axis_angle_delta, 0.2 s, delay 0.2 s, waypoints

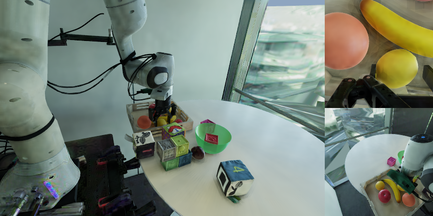R 448 180 36, 0 0 -100, 99 11 0, 72. Camera 189 -449 493, 33 82 -47, 93 -36 4

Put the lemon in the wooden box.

position: -0.3 -1.0 4.8; rotation: -0.52 0.75 0.41 0.2; gripper: 7.2
